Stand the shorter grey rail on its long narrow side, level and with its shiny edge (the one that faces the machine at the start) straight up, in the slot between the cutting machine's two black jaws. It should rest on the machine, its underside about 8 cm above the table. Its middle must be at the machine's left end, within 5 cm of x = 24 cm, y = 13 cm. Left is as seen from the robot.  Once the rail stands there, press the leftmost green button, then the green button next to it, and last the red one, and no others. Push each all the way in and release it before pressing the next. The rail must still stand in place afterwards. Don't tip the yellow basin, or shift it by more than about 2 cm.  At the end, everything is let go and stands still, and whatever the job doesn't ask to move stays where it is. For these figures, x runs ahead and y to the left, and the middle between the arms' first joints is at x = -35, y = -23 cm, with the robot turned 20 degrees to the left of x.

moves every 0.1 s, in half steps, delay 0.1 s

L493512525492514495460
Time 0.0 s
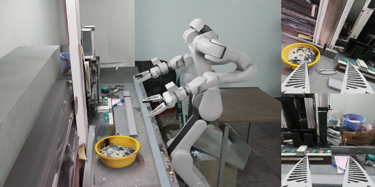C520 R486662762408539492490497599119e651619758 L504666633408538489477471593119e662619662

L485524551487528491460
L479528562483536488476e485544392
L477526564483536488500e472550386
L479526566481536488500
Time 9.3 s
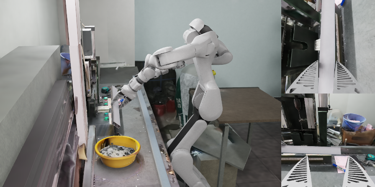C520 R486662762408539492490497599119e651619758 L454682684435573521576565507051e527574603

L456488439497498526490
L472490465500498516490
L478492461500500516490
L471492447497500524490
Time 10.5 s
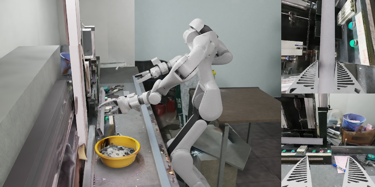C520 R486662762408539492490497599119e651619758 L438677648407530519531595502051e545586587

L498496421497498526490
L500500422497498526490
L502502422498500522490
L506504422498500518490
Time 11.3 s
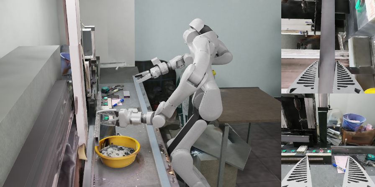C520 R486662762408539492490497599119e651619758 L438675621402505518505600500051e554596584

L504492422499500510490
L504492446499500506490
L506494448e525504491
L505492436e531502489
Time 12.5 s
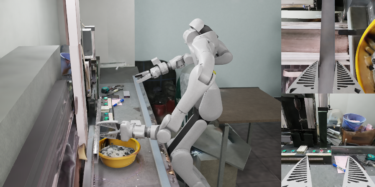C520 R486662762408539492490497599119e651619758 L441672587402500518500600499051e562596581

L510514445
L502506458
L495492475
L487492487502496500490
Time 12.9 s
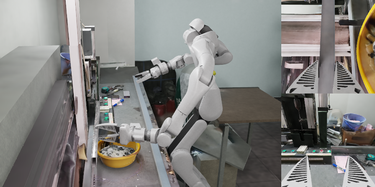C520 R486662762408539492490497599119e651619758 L441673578402501518500600499051e562598581

L479490492
L477488491
L479490490500496502490
L483490492
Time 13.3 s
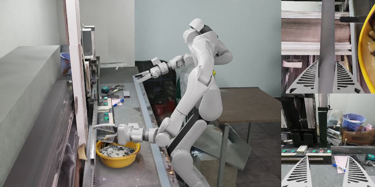C520 R486662762408539492490497599119e651619758 L439673576401501516501600499051e561598582

L485490494e504506500
L485490492e506508501
L497508492500496500490
L497508494
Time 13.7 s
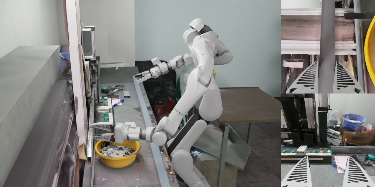C520 R486662762408539492490497599119e651619758 L435671576401500515500600500051e560599582

L492496495
L494494495
L497494494
L497494494
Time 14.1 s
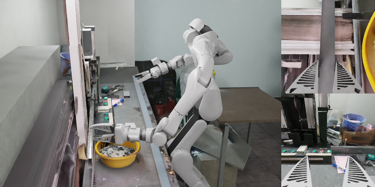C520 R486662762408539492490497599119e651619758 L435672576401500514500600500051e560599582

L497494494
L497494494
L498496496
L498496498
hold
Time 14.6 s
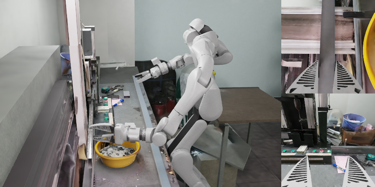C520 R486662762408539492490497599119e651620759 L435672575401500514500600500051e560599582

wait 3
R487508474500496498460 L499498514
R473514447500492498460 L497498528
R476508457502494500460 L496498522
R476510459502492498460 L496498522
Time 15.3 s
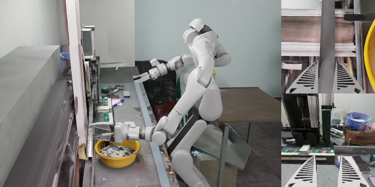C520 R484664756409540489487498599071e648624760 L434672578401499513499600500051e561599582

R471516447500490496460 L497498530
R476508459500494498460 L497498524
R476508459502494500472 L497500532
R471516447502492498490 L497502546
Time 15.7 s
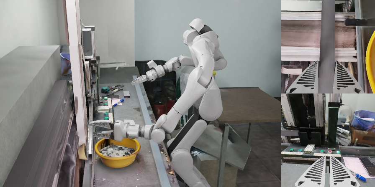C520 R479666746410541484482498598000e642633762 L433671584401499513499600500051e561598582

R476512459502494498500 L498502538
R474508461502494500500 L498502538e512506497
R471514447502490498500 L497504550e512508497
R476510461502492498500 L510520541
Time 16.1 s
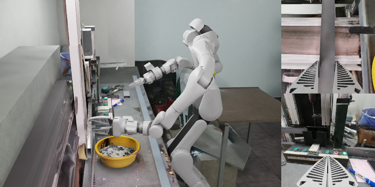C520 R475669737412543480477498597000e636639763 L431669591401498513498600500051e562598581

R474508461502494498500 L504518543
R471514447500492498500 L494502554
R476508461500494500500 L495502544
R474508461502494500500 L495502544
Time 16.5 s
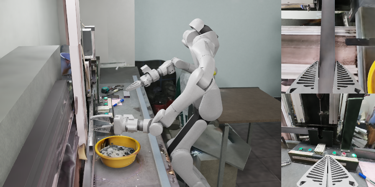C520 R470672728414544475472498596000e627646762 L432671600401499513499600500051e562599582

R471516447502492496500 L492502553
R476510463502494498500 L495502546
R472506463502494500500 L495502544
R469514448502492498500 L493504551
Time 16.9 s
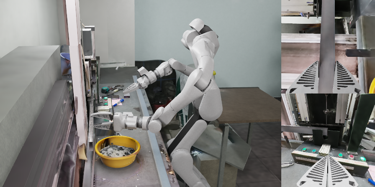C520 R466674719416546471467498594000e619652761 L431671608401499513499600500051e561601582

R476510463502494498500 L493504544e502516504
R474508463500494498500 L495502544e504518504
R469514446500492498500 L504518555
R476508459 L501512548
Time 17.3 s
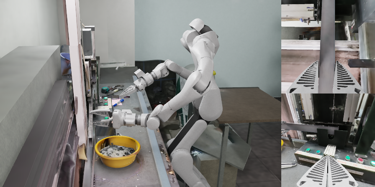C520 R462677709418547467462498592000e610655759 L429670616401499513499600500051e560603583

R474508459500494498500 L495506550498504500490
R469514446502492498500 L492512559
R476508459500494498500 L495510550
R474508461500494498500 L497520550
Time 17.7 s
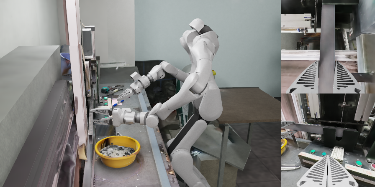C520 R456680699421549463457499590000e601658755 L428672626401499514499600499051e556607586

R469514446500492498500 L494532558498500500490
R479508455500494498500 L497526548e492538519
R478506457500494498500 L497528544498502498490e496538518
R479510453500492498500 L502542540
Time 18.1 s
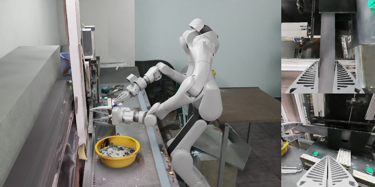C520 R452682691423550460453499588000e593660752 L426675634401499514499600498051e553613590

R479510455500492498500 L500540542496500498490
R487502472 L497516528
R489502475 L498514518
R491506473498496498500 L499518510
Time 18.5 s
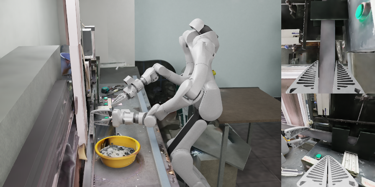C520 R449684685425551458451499587000e588660751 L426681639401501513500600497051e552617593

R489502475 L501520508
R490500479500496500500 L501518510498502500490
R492500481 L501516510e510516505
R494500483 L501512510e512516503
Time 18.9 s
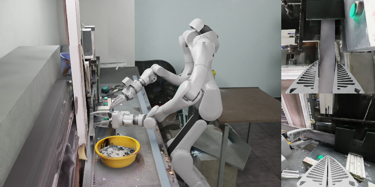C520 R447685681426552457449499586000e585660749 L425683640401500513500600496051e551619595

R496500485 L507522509
R493498487498498500500 L505518511
R493498487 L501508510
R495498487 L501506510
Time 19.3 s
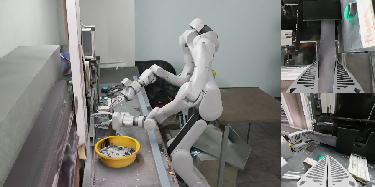C520 R446686679427552456448499585000e584660748 L425686640401501513501600495051e552622595

R497498492 L501504508
R499496494 L501500508
R499496494 L501498508
R498496496 L501498508
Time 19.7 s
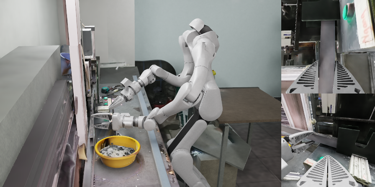C520 R446686678427552456448500585000e583660748 L425687640401501513501600495051e552622596

R500498496 L501498508
L499500506
hold
hold
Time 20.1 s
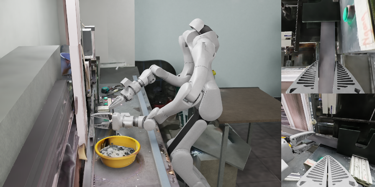C520 R446685678427552455448500585000e583660748 L425687641401501514500600496051e552622596

L502500500498500500514
L504500500498500500509
L516502500498500500508
L526504499
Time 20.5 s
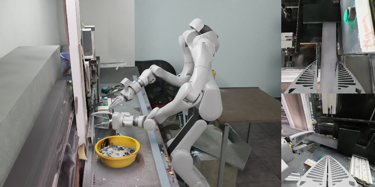C520 R446685678427552455448500585000e583660748 L426686642401500514500600495058e553622595

L544502501
L556498500
L560476486e550484465
L558456470e557466456
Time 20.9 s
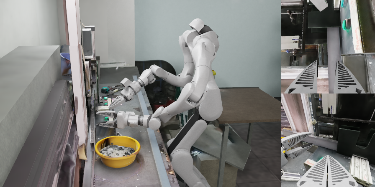C520 R446685678427552455448500585000e583660748 L434683643401499515499600495058e557621592

L559452460
L557448460
L531466471
L512492483
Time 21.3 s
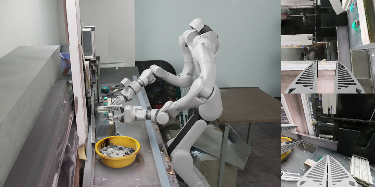C520 R446685678427552455448500585000e583660748 L445672637401500515499600495058e566613585

L501504492
L501504494
L501504494
L501504494
L500504496
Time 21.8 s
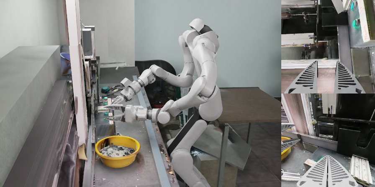C520 R446685678427552455448500585000e583660747 L445672637401500514500600495058e567611584

hold
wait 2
R492514481
R485526466
R482524464
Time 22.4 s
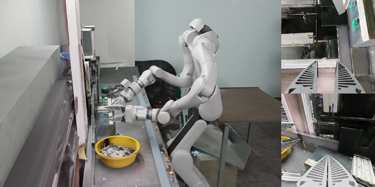C520 R445689674427552455447500585000e583659746 L445673636401501514500600495058e567611584

R483516472
R486512478
R489506489
R492508497
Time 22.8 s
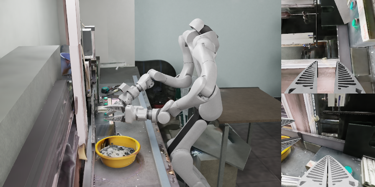C520 R443692669428552455447501585000e581659743 L445673636401501514500600495058e567611584

R494512499
R496514502
R498512502
R498514502
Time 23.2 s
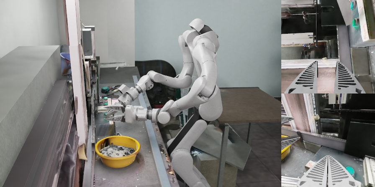C520 R442693669427551455447500585000e581659743 L445673636401501514500600495058e567611584

R498514502
R500514504
R500512504
R500510504
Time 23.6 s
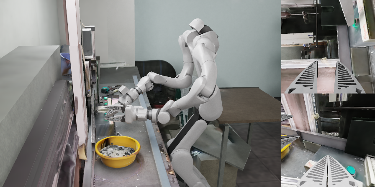C520 R442695668427551455447500585000e581659743 L445673636401501514500600495058e567611584

R501510506
R501510506
R501510506
R501510506
R501508506
R501508506
R501508506
R501508506
R502508504
R502508504
R501508506
R501508506
R499478526
R495448548
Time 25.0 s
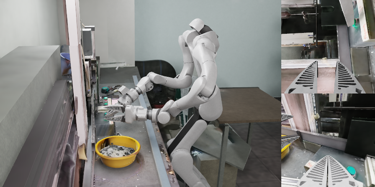C520 R442694670427552455447500585000e581659744 L445673636401501514500600495058e567611584

R489460561502508500500
R488488557500514502500
R495508550500514500500
R494504542500512502500
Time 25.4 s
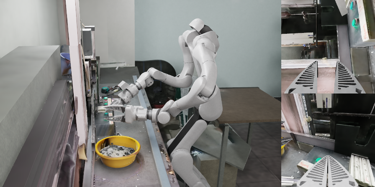C520 R441691679425552459452500588000e582659745 L445673636401501514500600495058e567611584

R492500535500510502500
R493498523500508502500
R495502512
R495508506
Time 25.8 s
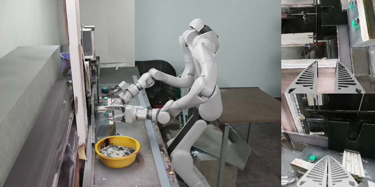C520 R440692685423552463457501590000e585659744 L445673636401501514500600495058e567611584

R497512508
R495508508
R495508508
R497508506
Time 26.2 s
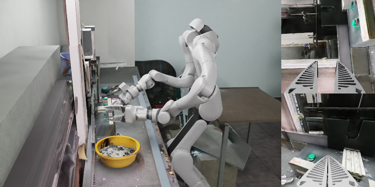C520 R440694685422552464458501591000e586659745 L445673636401501514500600495058e567611584

R499512506
R499510506
R499508506
R499506506
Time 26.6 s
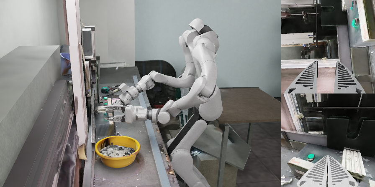C520 R440695685422551464458500591000e586659745 L445673636401501514500600495058e567611584

R499506506
R501508506
R501508506
R499506506
R499506506
R501508506
R501508506
R499506506
R499506506
R501508506
R501508506
R497468524
R495428544
R487436561502506500500
R484470571502510502500
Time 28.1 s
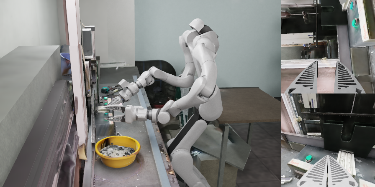C520 R440689691422552465459500591000e585659746 L445673636401501514500600495058e567611584

R489492569500512502500
R493496570500512500500
R491494569500512500500
R491496565500512500500
